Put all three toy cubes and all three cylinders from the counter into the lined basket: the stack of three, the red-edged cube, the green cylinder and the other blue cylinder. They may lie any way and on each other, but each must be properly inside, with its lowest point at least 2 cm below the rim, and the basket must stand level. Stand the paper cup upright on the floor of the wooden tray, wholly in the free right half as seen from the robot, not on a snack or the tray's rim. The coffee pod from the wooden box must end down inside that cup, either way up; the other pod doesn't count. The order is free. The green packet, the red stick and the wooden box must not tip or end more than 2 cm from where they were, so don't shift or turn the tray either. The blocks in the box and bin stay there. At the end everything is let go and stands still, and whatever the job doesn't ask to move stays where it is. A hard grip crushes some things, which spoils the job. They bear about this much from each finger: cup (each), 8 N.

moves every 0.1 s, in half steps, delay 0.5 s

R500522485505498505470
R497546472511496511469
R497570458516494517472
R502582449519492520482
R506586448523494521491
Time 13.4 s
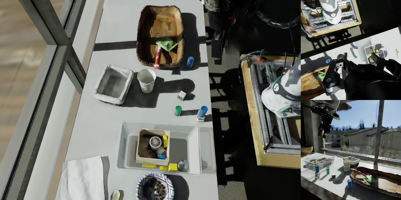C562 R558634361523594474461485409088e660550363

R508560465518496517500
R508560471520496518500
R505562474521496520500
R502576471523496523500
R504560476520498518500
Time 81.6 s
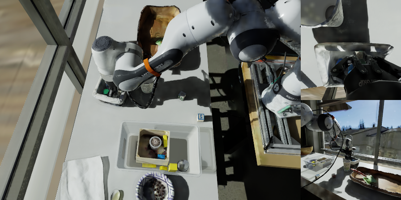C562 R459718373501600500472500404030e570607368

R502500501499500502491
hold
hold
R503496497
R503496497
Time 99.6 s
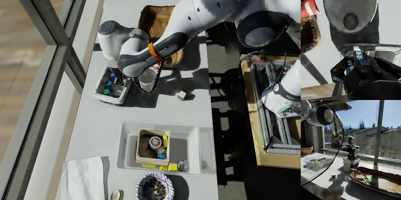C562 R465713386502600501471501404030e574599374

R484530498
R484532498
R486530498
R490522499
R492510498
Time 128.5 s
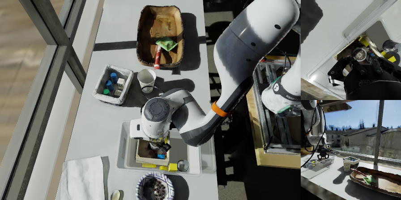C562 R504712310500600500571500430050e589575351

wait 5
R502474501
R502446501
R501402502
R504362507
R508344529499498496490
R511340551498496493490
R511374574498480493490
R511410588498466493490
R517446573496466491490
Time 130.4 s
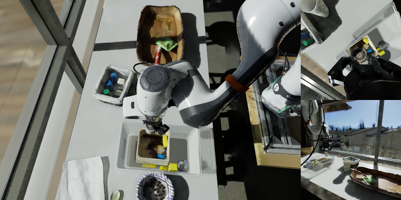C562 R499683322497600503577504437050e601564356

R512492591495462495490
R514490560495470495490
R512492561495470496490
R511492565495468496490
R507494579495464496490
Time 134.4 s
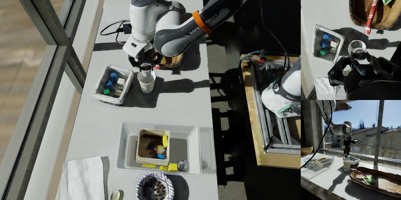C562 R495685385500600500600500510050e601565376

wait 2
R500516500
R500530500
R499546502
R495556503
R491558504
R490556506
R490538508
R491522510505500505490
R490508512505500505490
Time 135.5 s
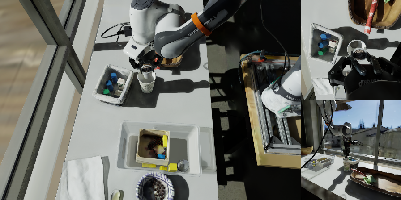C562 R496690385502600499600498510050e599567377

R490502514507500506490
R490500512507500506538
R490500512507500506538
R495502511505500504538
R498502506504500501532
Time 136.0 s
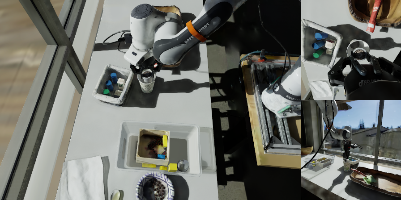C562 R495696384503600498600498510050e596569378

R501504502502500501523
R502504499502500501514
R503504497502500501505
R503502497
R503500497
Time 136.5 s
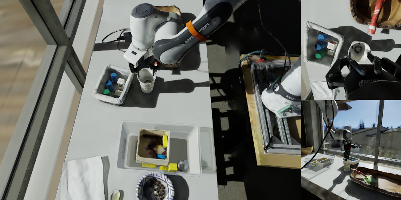C562 R494696386500600499599500510074e596569378

hold
hold
hold
hold
hold
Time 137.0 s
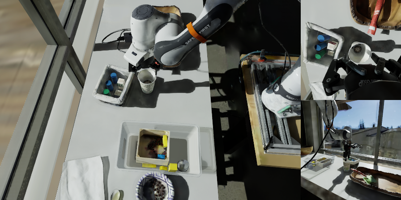C562 R494697385500600500599500510088e596569378

R502500494508500500500
R503502490518500501500
R505504481532500503500
R506504471541500503500
R510504465548500505500
R509500467550502506500
R510500472550502506500
R510498478548502505500
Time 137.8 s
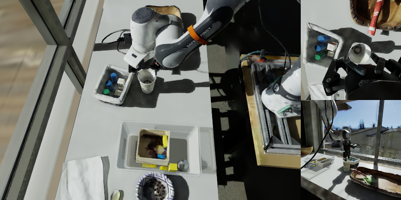C562 R494697385500600508599500510088e595569375

R511498491539504502500
R509500496533504501500
R506502502531504500500
R503504503533504501500
R501504502527504499500
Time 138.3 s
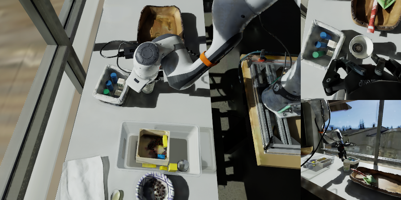C562 R495699377494591540599501512088e594570364

R499504498527504499500
R496504499527504499500
R493502502523504500500
R491502504517504498500
R490500508511506499500
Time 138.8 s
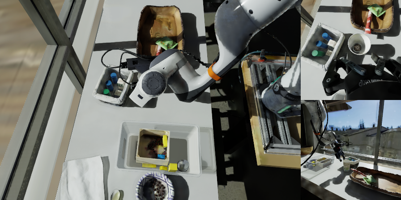C562 R496699375492584554599501512088e593570358

R489498511509506498500
R490496514507504498500
R490498512507504498500
R492500506
R495502503
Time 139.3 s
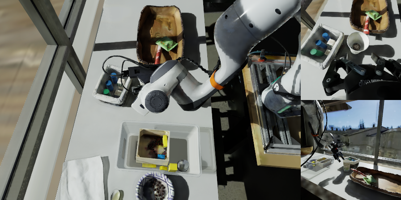C562 R497700373492578562599501512088e592572354

hold
hold
hold
hold
hold
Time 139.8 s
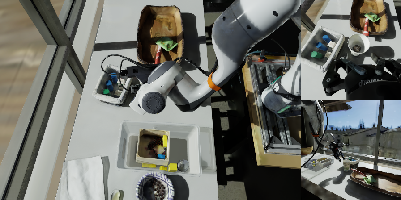C562 R496699375494576564600500510088e591573353

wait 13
R504500501
R504500501
hold
hold
hold
hold
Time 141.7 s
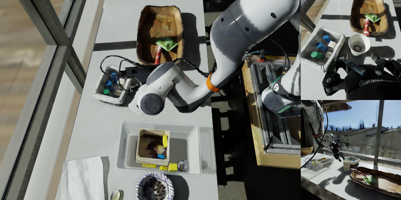C562 R496699375494576565600500510088e590574353

hold
R502514509
R505524518
R503536526
R498544531
R491550531
R485554531
R483556533
R481556532
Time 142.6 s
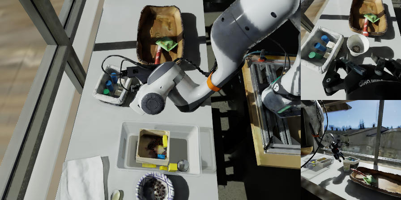C562 R497700377495576565600499509088e590574354

R480544521
R480532513
R478522504
R477516502
R477514502499498504492
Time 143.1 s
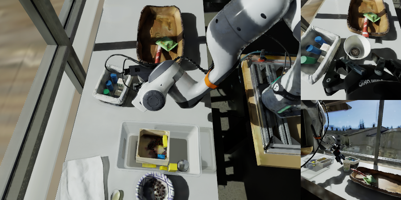C562 R499707383496576565600498509088e588576355

R477514502499498504492
R479514502499498504494
R483512502
R490508499
R495502496
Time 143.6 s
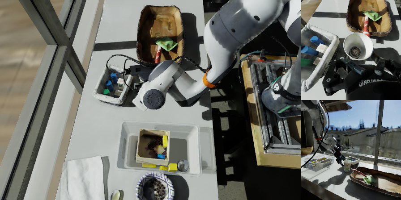C562 R498709384496576565600498509086e587577356

R499498496
R501496496
R502496499
R504496501
R504492509
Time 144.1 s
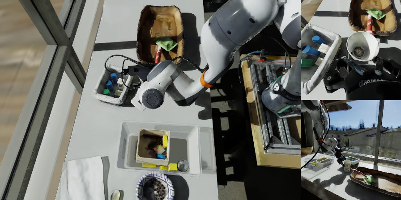C562 R496711384494577564600500510080e585579356

R503486513
R503482518
R501478519
R502462515
R503450511
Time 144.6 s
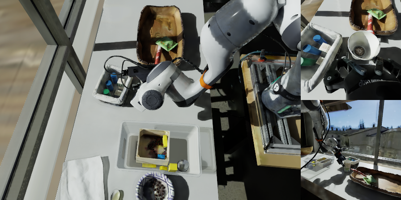C562 R495711384493576564600500510080e585579355

R506432508
R511418505497498495500
R519434505498498493500
R526454505498500491500
R532478503497500489500
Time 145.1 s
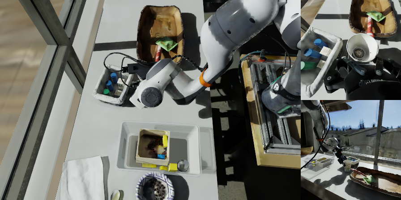C562 R494708387493576565600502509080e586578356

R535492501497500489500
R533496501497500489500
R533496501497502489500
R529496500496502491500
R519496499497500495500
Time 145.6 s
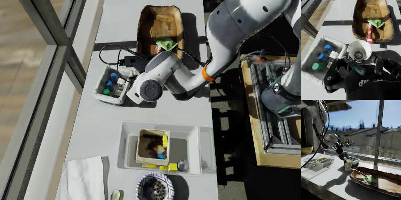C562 R491699387490575565599504510080e590574357

R508496500
hold
hold
R494500498
R494500498
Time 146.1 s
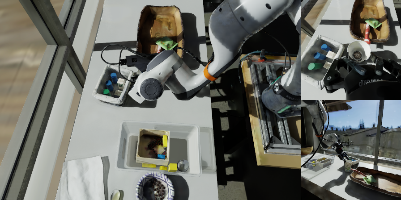C562 R495699387494576565600500510080e591573357

R494502498
R494502498
R494502500
R494502500
R494502500
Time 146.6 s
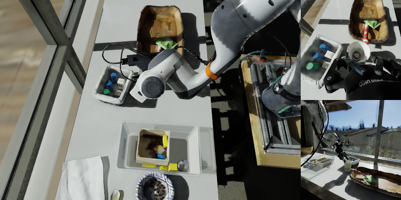C562 R496698387494576564599500510080e592572358

R496502501
R496502501
R494502500
R496502501
R496502501
R496502501
R496502501
R496502491500500500508
R497504481500500500508
R500510477504500501506
R501514475508502500500
R503522480516502502500
R504524487520502501500
R504524493522502502500
R503520497520502501500
R499514502520504503500
R499512504520504503500
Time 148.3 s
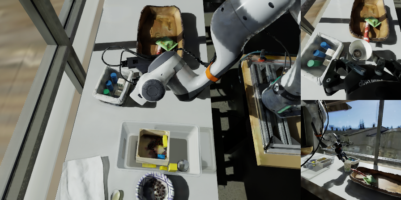C562 R496699384493576565599500511088e591573356

R499510504522504504500
R499506504518502503500
R499502504514502502500
R498496506510502503500
R500492508508502502500
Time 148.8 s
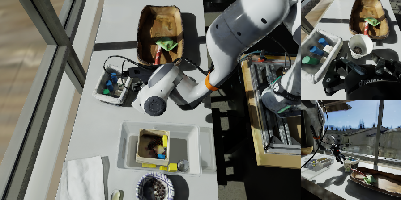C562 R497704382493570571599499511088e588577353

R500490508508502502500
R502492507508502502500
R501494504506502502500
hold
hold
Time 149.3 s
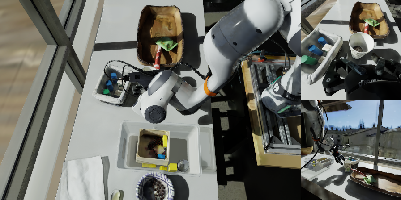C562 R496706382492566574599499511088e586579350

hold
hold
hold
hold
hold
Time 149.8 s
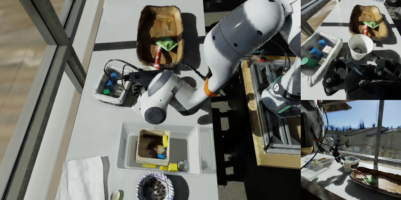C562 R497705382492564576600500510088e586580350

hold
R504510507
R508518515
R509526521
R508530525
R503532526
R499532525
R497526518494498500500
R497520510494498500500
R495514503493498502500
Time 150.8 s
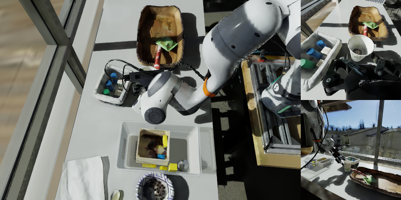C562 R497707386493562578600499509088e585581350

R494510498493498502500
R494510498493498502492
R494508498493498502492
R498508499494498500494
R500506500
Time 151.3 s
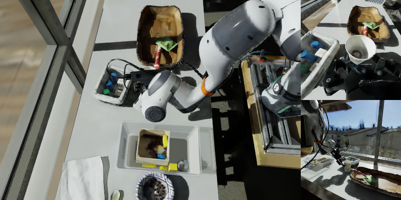C562 R498710389494562578600499509088e584582350

R502504501
R505502497
R505500497
R505500495
R505500497
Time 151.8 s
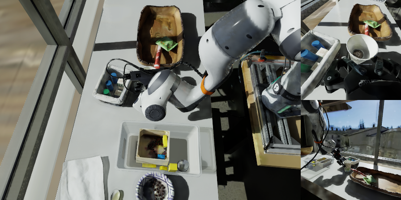C562 R497711389492564577600500510080e584582351

R504498499
R503492505
R502486509
R501480513
R500476515
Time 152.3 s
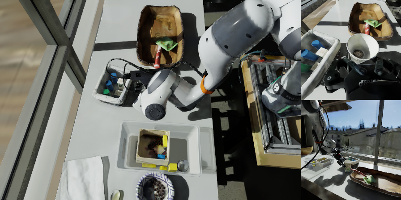C562 R497711388492564576600500510080e583582351

R500472515
R503470513
R504468509
R504466507
R505466504
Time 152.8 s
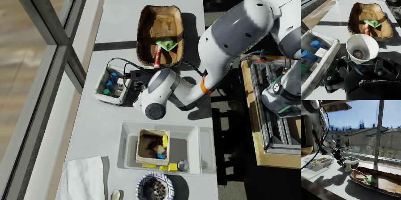C562 R497711390493564576600500510080e584582352

R505464504
R508470502
R508476502
R510482503
R510486503
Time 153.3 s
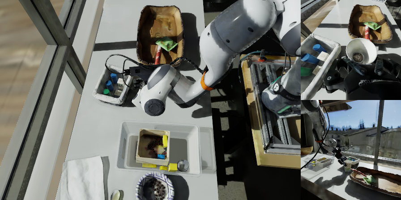C562 R496707391492564576600501510080e585580353

R508486502
R508486502
R506486502
R506490502
R506494502
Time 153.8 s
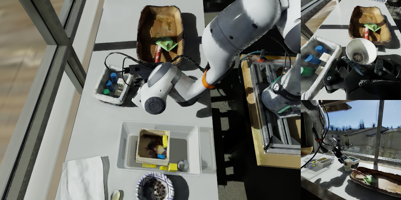C562 R496705391492564576599501510080e586579353

R506498502
hold
hold
hold
hold
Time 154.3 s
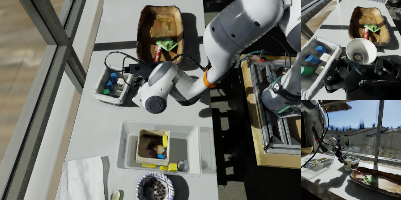C562 R497703392492564576599500511080e587578353

hold
hold
hold
hold
R496472499
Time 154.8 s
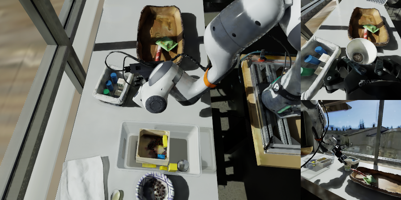C562 R497703392492564576599500510080e587577353

R496444499
R500404521
R504374538
R513394566499502502500
R525426584498504501500
R532462596498506501500
R525488573
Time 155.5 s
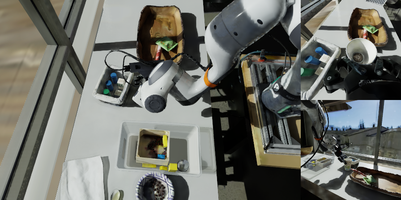C562 R497699392493564577600499510080e589575354

R518502571
R511508574498498501500
R509508586497498503500
R505506572
R503504578
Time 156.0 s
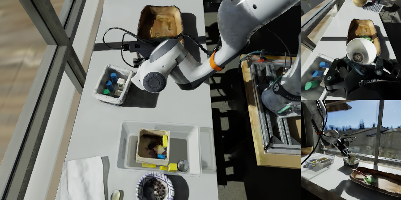C562 R500683406497563578600499505080e596568358

R505504580497496503500
R506504589
R503504571
R504504576499496504500
R503506578
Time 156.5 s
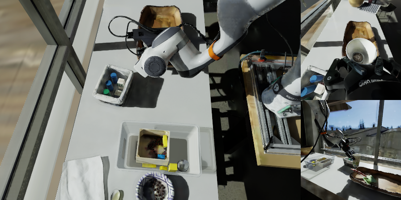C562 R503684421500563577600498502080e596568363

R505508586499498504500
R501510571
R501512577
R498514582499496502500
R499514593
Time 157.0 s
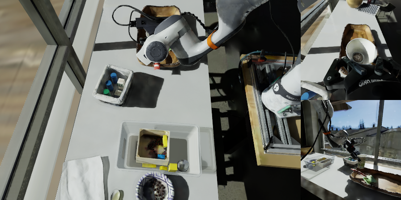C562 R506684436501563577600499500080e596568367

R493514579
R490514582499496504500
R488514588
R490514597501498502500
R487514584
